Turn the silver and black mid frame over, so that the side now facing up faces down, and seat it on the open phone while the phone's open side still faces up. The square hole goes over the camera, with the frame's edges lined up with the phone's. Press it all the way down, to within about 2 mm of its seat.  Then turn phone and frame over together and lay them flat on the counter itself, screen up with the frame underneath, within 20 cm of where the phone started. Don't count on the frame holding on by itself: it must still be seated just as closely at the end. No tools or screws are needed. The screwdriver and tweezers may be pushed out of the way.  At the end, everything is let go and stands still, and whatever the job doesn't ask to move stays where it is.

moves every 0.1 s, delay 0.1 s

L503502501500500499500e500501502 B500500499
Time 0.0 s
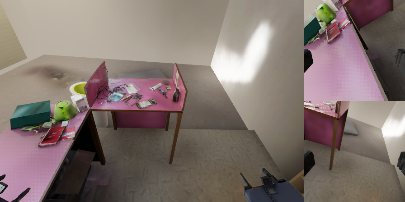C537 R599638323499525597596472508082e619635168 L387628306501553585587542473082e361632172 E500537

R500503500 L515504507499502496500e501504511
R500503500 L528509512497504492500e501508523
L540512517495505489500e501509533
L551514520493507488500e501510544
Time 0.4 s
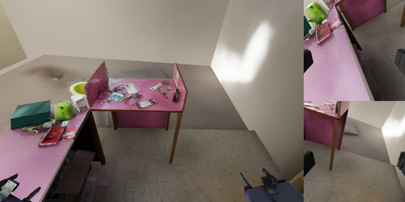C537 R599638323499525597596472508082e619635168 L398633309510558581589531467082e362635181 E500537

L560514522492509487500e502509552
L565514521490510487500e502506558
L567513519487510489500e503502565
L565510517486510491500e503497570
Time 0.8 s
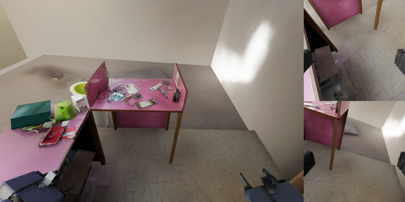C537 R599638323499525597596472508082e619635168 L425642317532568566587508451082e362636204 E500537

L561507514485509493500e502490571
L554506510484508495500e502484571
L546503509484508498500e503478569
L535500507484506501500e504473567
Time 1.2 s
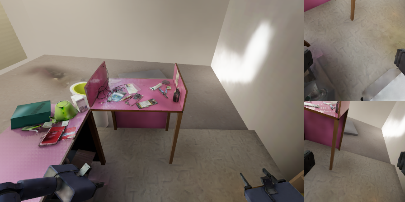C537 R599638323499525597596472508082e619635168 L448648320543580542580488441082e363630233 E500537

L526496507485504503500e503468562
L517494506485502504500e503465556
L510491506487500505500e503464549
L505488507489499505500e503465542
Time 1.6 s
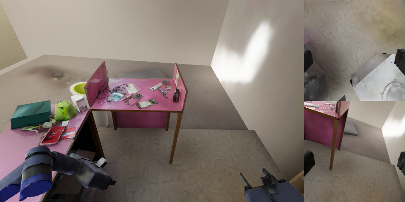C537 R599638323499525597596472508082e619635168 L455648321539589523579480442082e364619255 E500537

L501487507490499505500e503468534
L500487506493499504500e503473527
L500489504495498503500e501479518
L501492502497499501500e501488511
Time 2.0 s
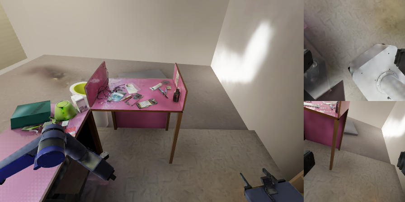C537 R599638323499525597596472508082e619635168 L454644323530595510583479448082e365607269 E500537

L502496502e501496504
L503497501
L503497500
L503498500
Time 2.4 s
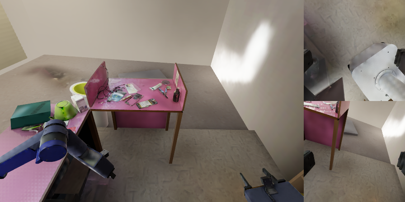C537 R599638323499525597596472508082e619636169 L454643324530595509583479448082e365604271 E500537

L503498500
L502498500
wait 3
R499502502499500502500e499501503
R495507508498500507500e498504510
R489512516495500513500e495508520
R481516523493499520500e492511530
R471518529491498526500e490512538
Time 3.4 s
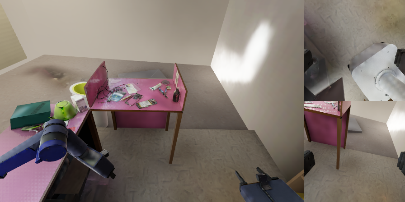C537 R596642328495530595599487510082e618638174 L454643324530595509583479448082e365604271 E500537

R459516533489497529500e488512547
R446509536487494532500e486510555
R433499536486491534500e485507561
R423486535485489535500e484502566
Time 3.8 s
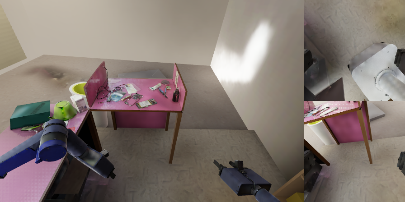C537 R576648342471540587593535514082e612642195 L454643324530595509583479448082e365604271 E500537

R416473529484485535500e484497568
R412459522484482534500e484491569
R414447514485479531500e484485568
R419437504485477528500e484480566
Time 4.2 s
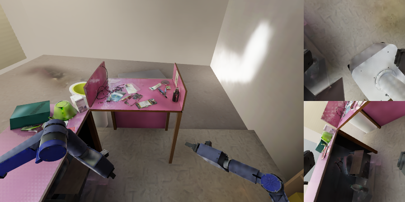C537 R535633353428531561551584518082e605638227 L454643324530595509583479448082e365604271 E500537

R427431496485477525500e484475562
R437429490487477521500e485472557
R448430485489477518500e487470551
R459435483490479514500e488470544
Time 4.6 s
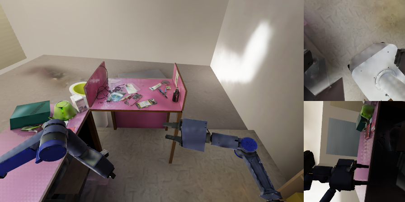C537 R506603349404512526515598510082e599628251 L454643324530595509583479448082e365604271 E500537

R470444483492482511500e490472536
R478454484494485508500e492477528
R486467488495489505500e494482520
R493481493498494503500e496490511
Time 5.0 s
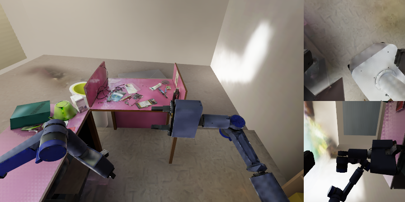C537 R497585343400502505502600501082e596619263 L454643324530595509583479448082e365604271 E500537

R497493498e498496504
hold
hold
hold
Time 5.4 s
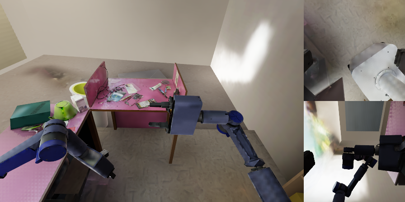C537 R496582342400500501500600500082e595617266 L454643324530595509583479448082e365604271 E500537

hold
B505500500
B510499500
B515499500
B518499500
B519499500
B519499500
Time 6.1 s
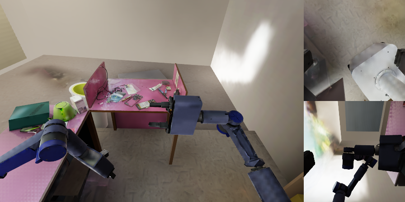C536 R502582344400500502500600500082e600617268 L460643327530595509582479447082e371604274 E500537

B519499500
B519499500
B519499500
B519498500
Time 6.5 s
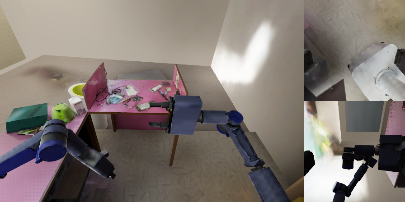C536 R499585342400500500500600500082e599621267 L458647324530595509583479449082e369608271 E500537

B519498500
B519498500
B519499500
B519499500
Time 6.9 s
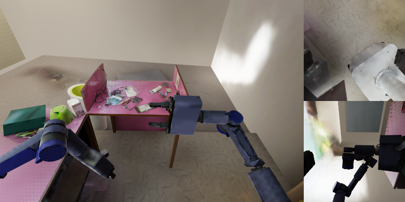C536 R502583343400500500500600500082e602618267 L460644324530595509583479448082e372606271 E500537

B519499500
B518499500
B518499500
B518498500
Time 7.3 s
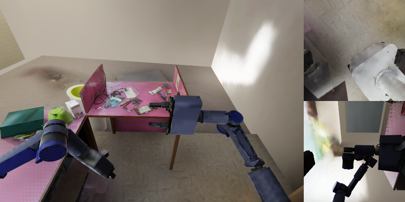C536 R497583344400500501500600500082e596618268 L456645326530595509583479448082e367606273 E500537

B519498500
B519498500
B519499500
B519499500
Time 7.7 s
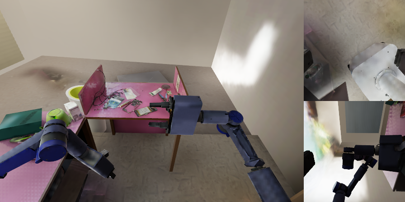C537 R502582342400500500500600500082e602617267 L460643324530595509583479449082e372604270 E500537

B519499500
B519499500
B519499500
B519498500
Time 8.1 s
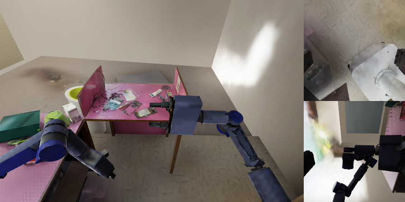C537 R501584343400500501500600500082e601619268 L460646325530595509583479448082e372607272 E500537

B519498500
B519498500
B519499500
B519499500
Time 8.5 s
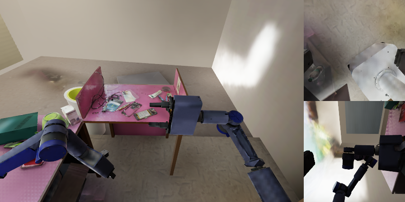C536 R500582345400500500500600500082e600618270 L458644327530595509583479448082e370605274 E500537

B519499500
B519499500
B519499500
B519498500
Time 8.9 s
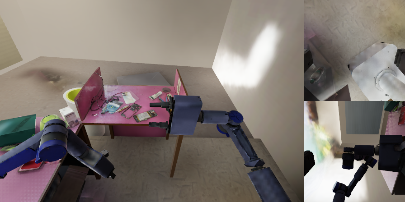C536 R504583344400500501500600500082e604618269 L462644326530595509583479448082e374605272 E500537

B519498500
B519498500
B519499500
B518499500
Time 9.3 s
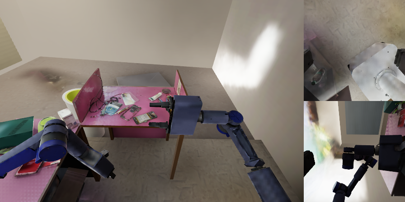C536 R498586340400500499500600500082e599621266 L457648322530595509584479449082e369609267 E500537

B518499500
B518499500
B519498500
B519498500
